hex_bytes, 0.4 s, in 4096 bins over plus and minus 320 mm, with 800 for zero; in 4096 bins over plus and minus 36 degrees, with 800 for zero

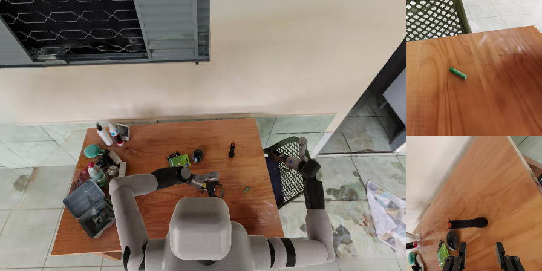R 335 1050 613, -48 58 66, 56 78 -28, 39. L 69 1226 465, 76 65 -9, -12 0 -99, 69. Camera 1250, -2 82 57, 100 2 0

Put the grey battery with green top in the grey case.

8008008008008008006DE7FC8038427F88057FC0ED
